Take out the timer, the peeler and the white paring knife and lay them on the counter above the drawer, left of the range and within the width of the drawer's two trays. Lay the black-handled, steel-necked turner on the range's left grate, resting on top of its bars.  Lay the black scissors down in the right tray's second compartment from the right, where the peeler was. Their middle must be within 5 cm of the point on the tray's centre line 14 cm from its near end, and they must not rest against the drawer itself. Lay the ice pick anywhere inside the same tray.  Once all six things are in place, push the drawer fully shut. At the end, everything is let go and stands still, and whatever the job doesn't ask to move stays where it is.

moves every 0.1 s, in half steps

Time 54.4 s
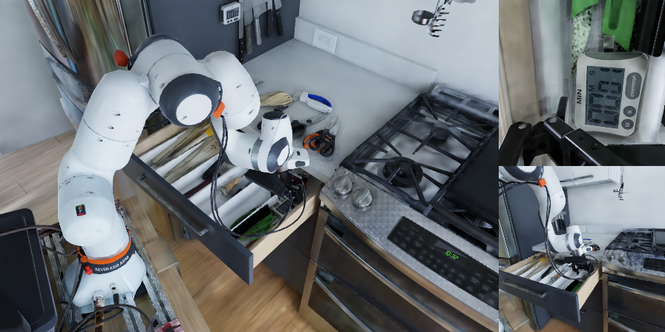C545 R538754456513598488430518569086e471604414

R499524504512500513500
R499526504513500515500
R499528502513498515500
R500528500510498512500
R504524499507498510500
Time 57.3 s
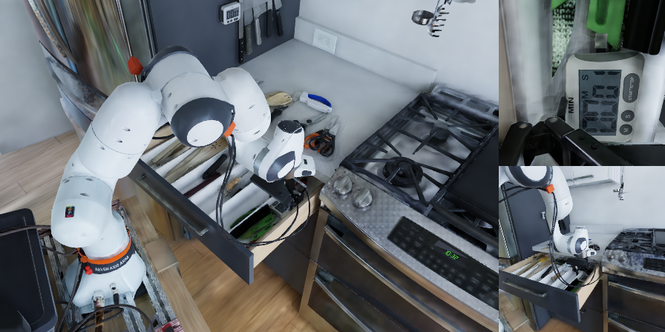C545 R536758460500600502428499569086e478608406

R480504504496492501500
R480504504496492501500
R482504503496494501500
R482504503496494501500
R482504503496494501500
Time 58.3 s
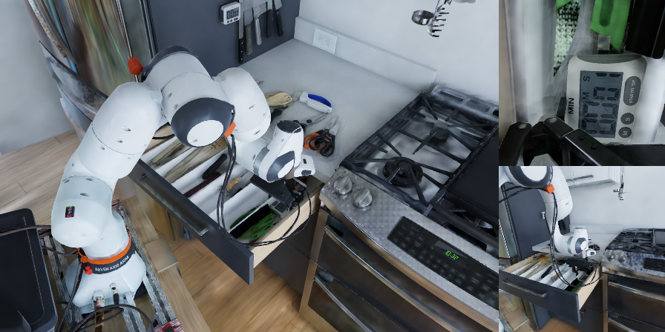C545 R536758460500600501425500566087e478608406

R485502505
R485500505
R489500503
R489500503
R489500503
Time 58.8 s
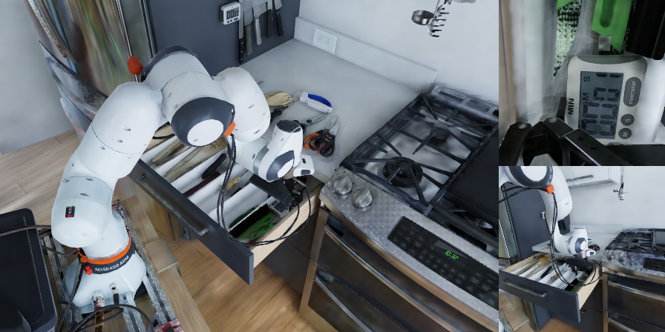C545 R535759460500600500424500566087e478608407

R489500503
R490500503
R490500503
R490500503
R490500503
R490500503
R490500503
R490500503
R484492501501502498500
R479486498505502494500
R476480497507502494500
R475476499508504491500
R475472501510504491500
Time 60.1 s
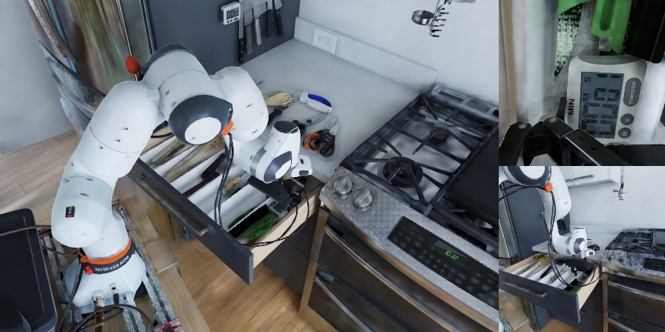C545 R534758459501600501424500565087e477607406

R476468503512504490500
R477464507512504490500
R478464511514504490500
R479462515514504490500
R480464517514504490500
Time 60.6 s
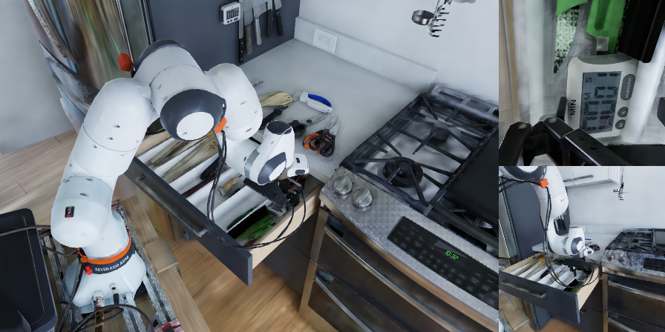C545 R533755458506600505424501565087e474603405

R480464518514504492500
R480464523514504492500
R478464525514504492500
R475464528512504492500
R474464531510504493500
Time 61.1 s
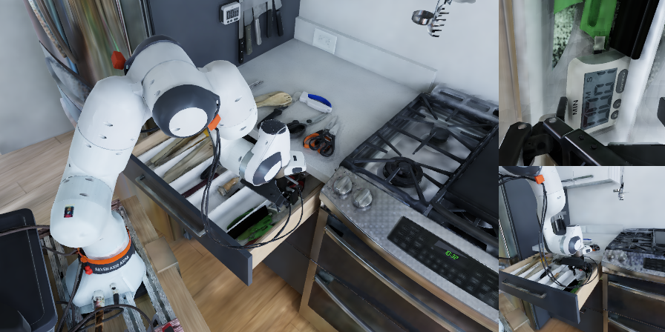C545 R532751459509599509424501565087e471601405

R472464533509504495500
R469468535510504497500
R469470536510506497500
R467474537508506500500
R467476537508506500500
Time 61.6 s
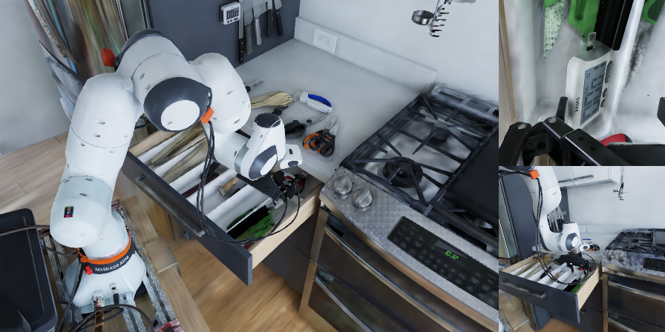C545 R530747462511599510423502564087e467598405

R467480537508506500500
R469484535507506502500
R472490531507508502500
R477492528507508502500
R482496522505508503500
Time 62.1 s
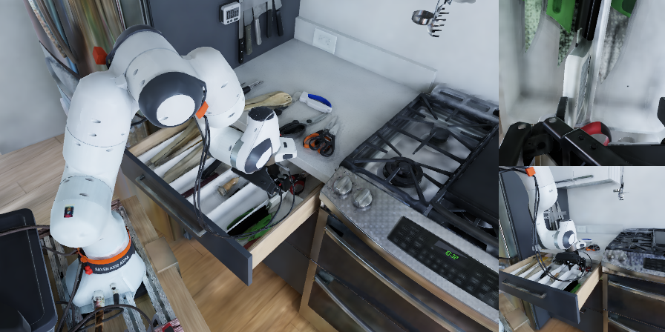C545 R526744466512599511423502564087e465596405

R485496519505508503500
R488496516505508503500
R491494513505508503500
R498490507502510501500
R504486505502510501500
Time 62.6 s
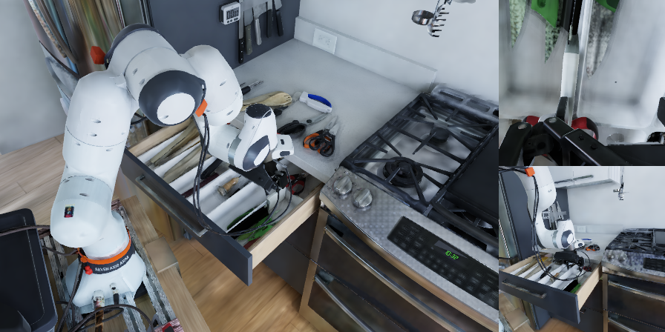C545 R524743469511599512423501563087e464596406

R505482503501510502500
R505478503499510504500
R513478494494510508500
R525476486490512509500
R544480474488512510500
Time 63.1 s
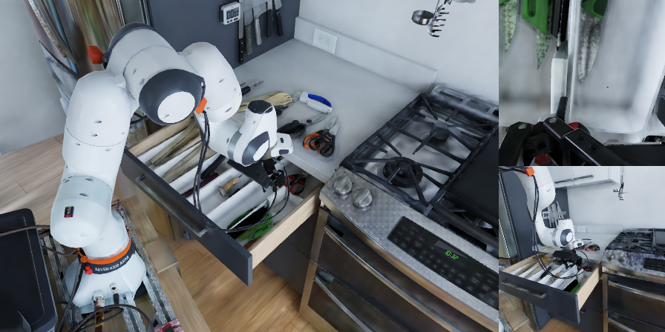C545 R522743470507599509424500565087e464596406

R556482471490512507500
R555486475493510506500
R552492480495510506492
R549498481498508507492
R547500484498508507493
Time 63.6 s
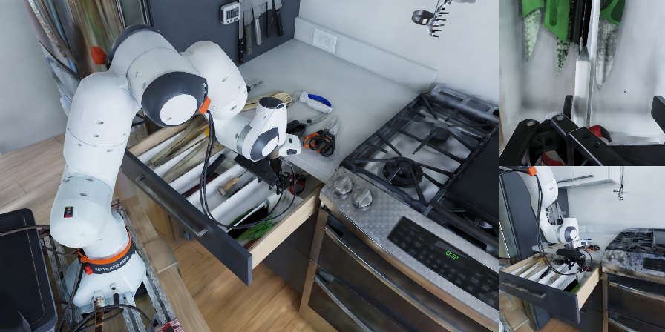C545 R525743465503600501427501568078e465596406

R547500484498508507500
R544496487499506504500
R543496489502506501480
R542498487504504501480
R540498488504504499482
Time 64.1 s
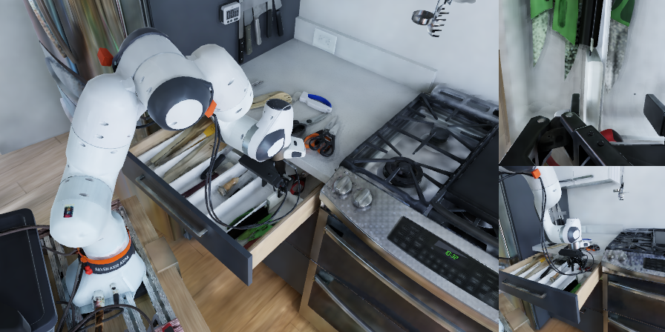C545 R528745464499600498428501569062e468598406

R538494488504504499493
R538492493
R536490493
R534488494
R534488494
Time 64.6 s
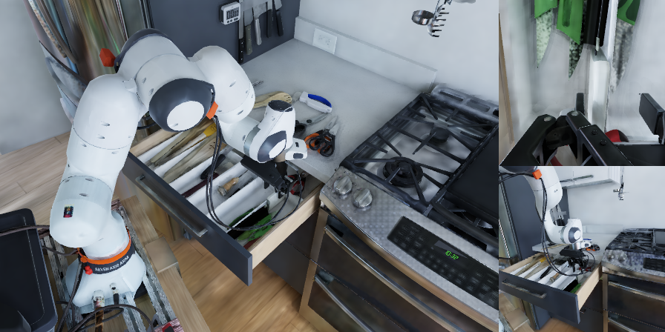C545 R529745463500600499428501570058e468599406

R530490495
R520494496
R508498500
hold
R495502504
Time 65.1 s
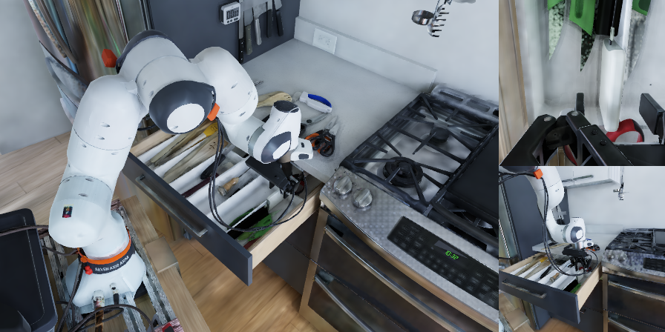C545 R533744462500600500429500570058e469599405

R495500504
R497500503
R497498503
R497498503
R497498503
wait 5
R499498498500500500460
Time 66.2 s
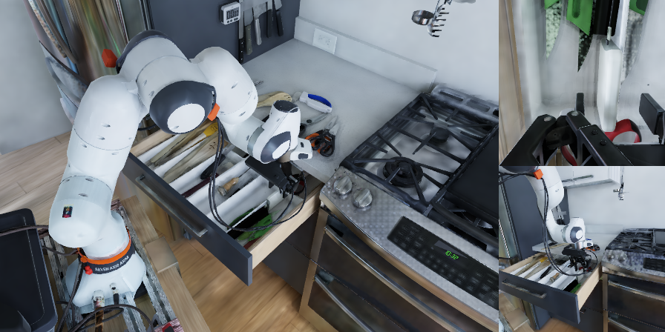C545 R532744463500600500429500570058e469599405

R499498498500500500460
R499498498500500500460
R499498498498500501460
R499498498498500501465
R499498498500500500475
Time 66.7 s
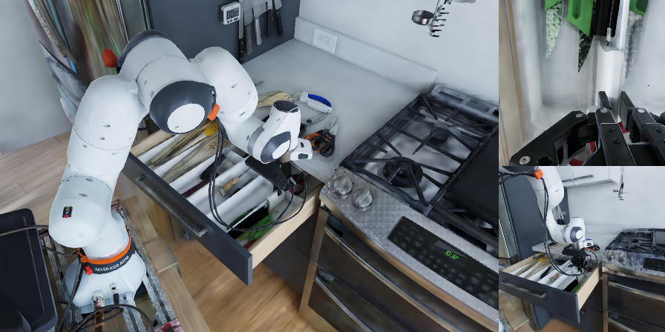C545 R532744462500600500429500570014e469599405

R500498500500500500485
R499500502500500500487
R498500501500500500487
R498500501500500500487
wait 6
R498484499
R497470497
R496454495
R498442492
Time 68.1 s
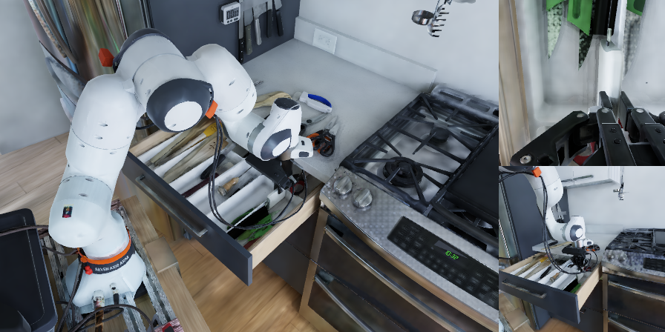C545 R533741463499600500429500571013e467597405

R494420487
R492402480
R491382476500502500490
R491368471502506499490
R504350478505522503490
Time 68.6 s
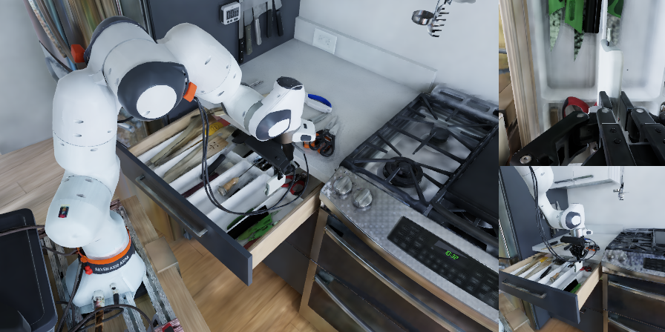C545 R531723463497600502431497573013e456590403

R516336483511538507490
R541350504517550509490
R566368526524556510490
R594400549528560510490
R611424565531564512490
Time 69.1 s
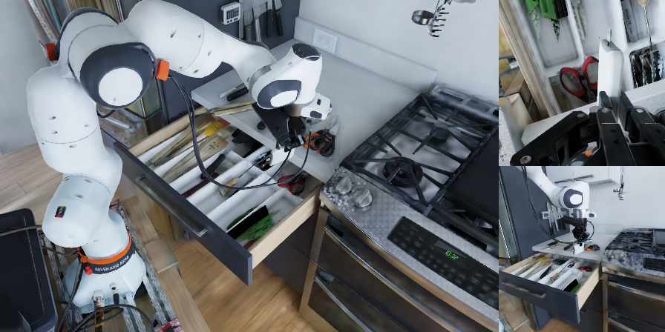C545 R538697468495599516456483588013e446586402

R628446578533566513490
R639460586534568515490
R644476590535568512490
R647488593538566507490
R646500596540566501490
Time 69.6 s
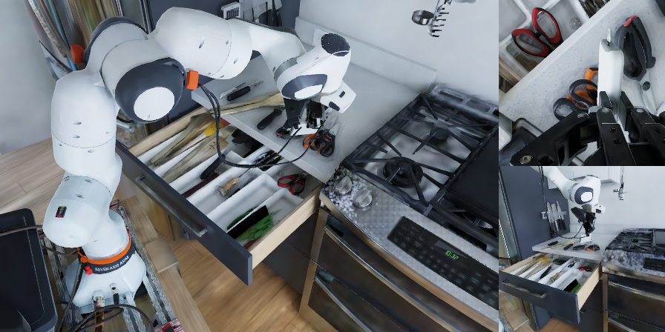C545 R556688485500593538492462592013e458591402

R645508592540566494490
R642516591539568490490
R644522588538568488490
R644526588538568488490
R646528588538568488490
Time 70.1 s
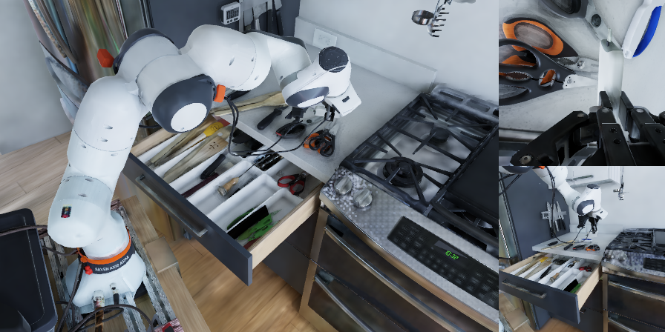C545 R576689503522581554521442578013e469600407

R647528587540568488490e573594574
R649528587540568486490
R643538580538564487490
R636546576536562487490
R617568556526544490490
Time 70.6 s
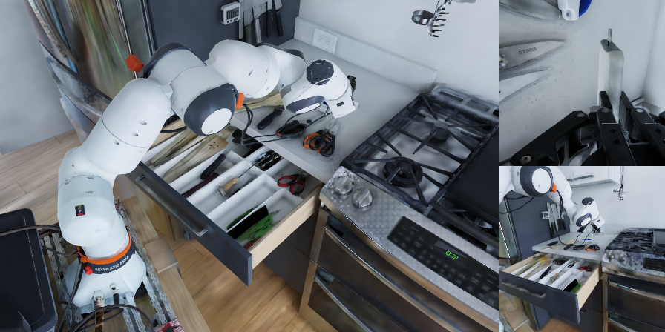C545 R594694520547567558541425552013e478615421

R602584540516530491490
R583578519508518493490
R571564501507514494490
R558546491505512494490
R547536488505510494490
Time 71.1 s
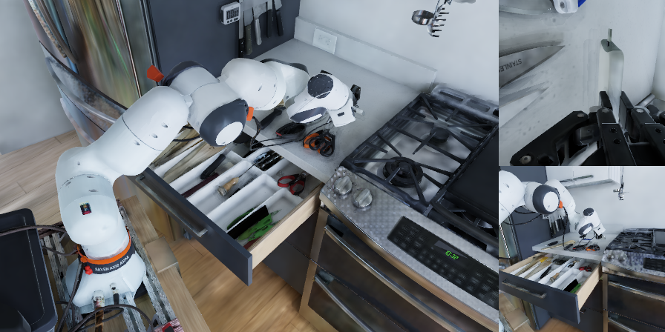C545 R602705526551564557544423547013e483629428

R538532487502510493490
R533532486502508493490
R529528487502508493490
R529522487502508493490
R529516485502506493490
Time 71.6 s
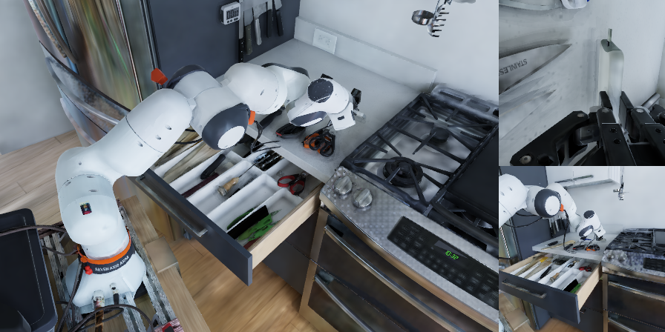C545 R602709526552564557544423546013e484631429

R529512485502506493490
R529510485502506493490
R528510483502506493490
R524512484501506496490
R517510488
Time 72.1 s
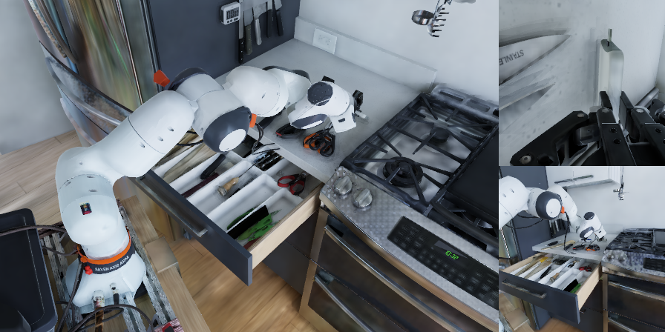C545 R605709525554562556544422544013e485633429

R510504493
R503500497
hold
hold
hold
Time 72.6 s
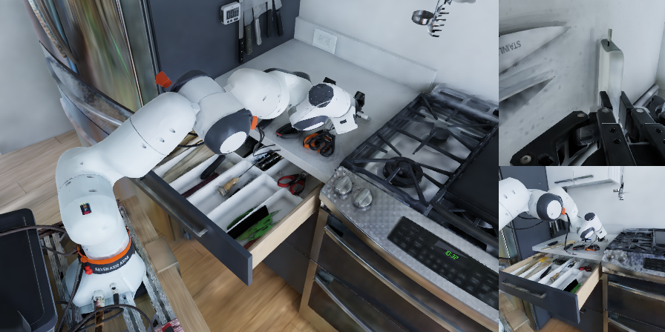C545 R606710524555562556543421544013e485635429

hold
hold
hold
hold
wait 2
R498500499498498501540
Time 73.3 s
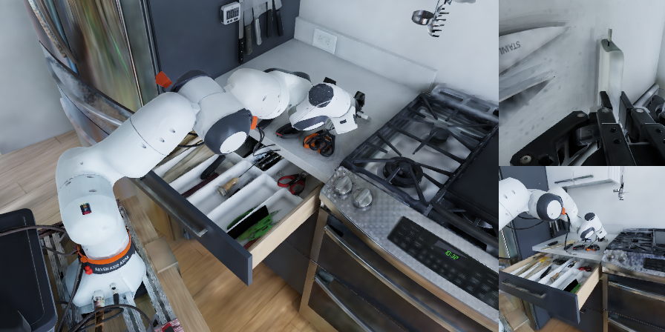C545 R606710524555562556544421543013e485635429

R498500499498498501540
R496500499498498501540
R496500499500500500535
R496500499500500500525
R496500499500500500515
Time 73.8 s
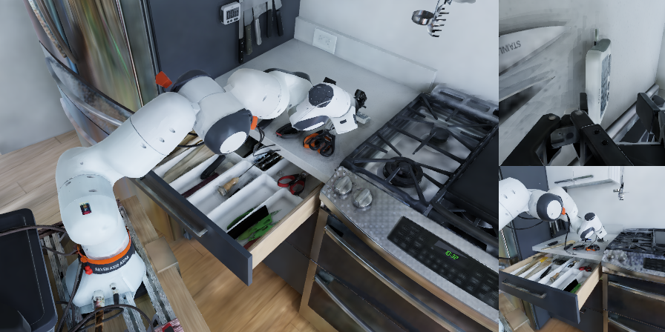C545 R606710524555562556543421544056e485635429

R498500499500500500506
hold
hold
hold
hold
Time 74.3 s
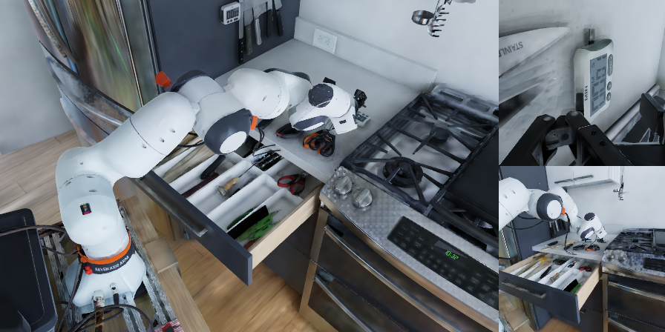C545 R606710524555562556544421544059e485635429

hold
hold
hold
R490488488
R479474477
R470462469498498501500
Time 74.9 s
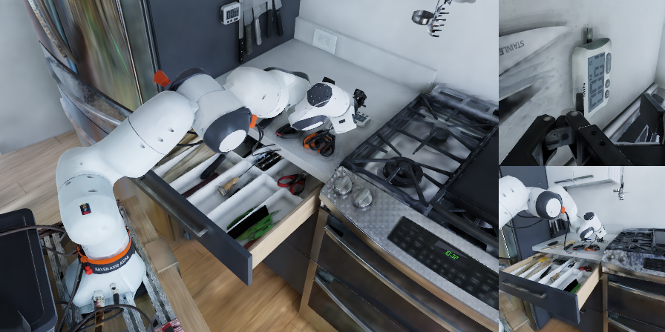C545 R605709523556562556543421544059e485632428

R460454464
R451454461490480507500
R444456459480466510500
R434458453472452517500
R428456449466442519500
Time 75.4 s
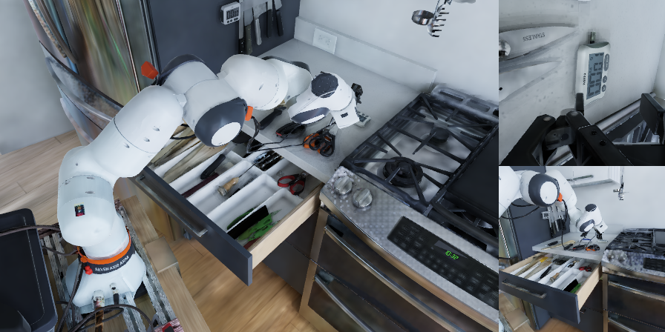C545 R598701517544569557541428556059e482620420

R424458448465438521500
R422460448462436520500
R433474458465434515500
R446484468467434508500
R468492483470432499500
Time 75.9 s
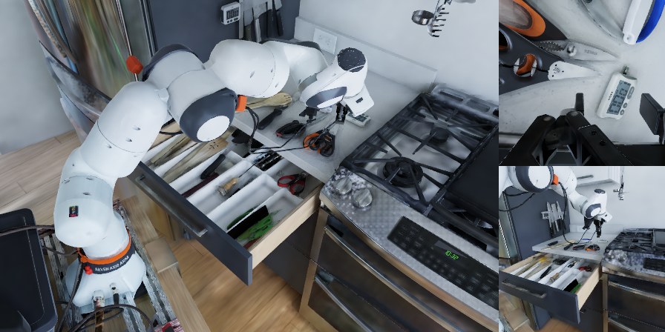C545 R584695507515585550521448583059e478611412

R485498492475430493500
R496500499478428488500
R505502503479428487500
R510504505479428487500
R512506507479428487500
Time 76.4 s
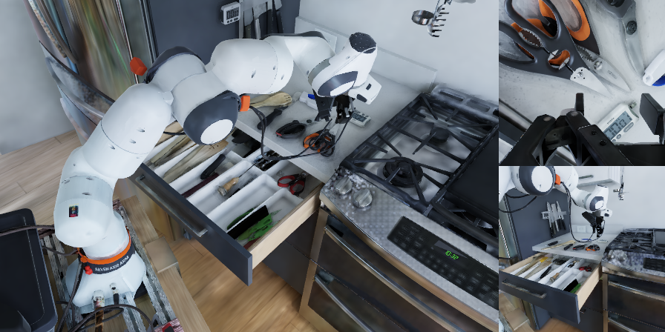C545 R579695504503592539485462591059e480612413

R513508509481428487495
R514510511481428487495
R516510510481428487495
R515510508479428487500
R514512506479430487500
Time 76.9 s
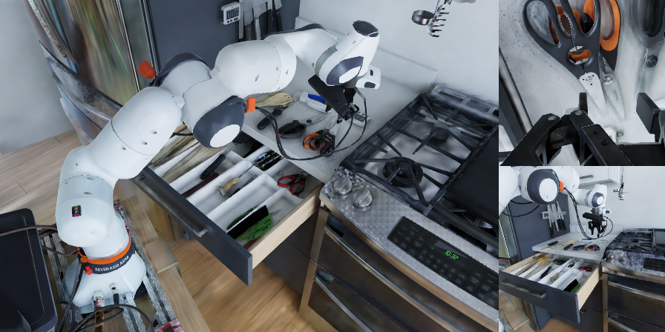C545 R577696503496597522441480578053e483619418

R514512506479432487500
R516512506484440488500
R516512504486448489500
R518510503489462493500
R517508501493472496500
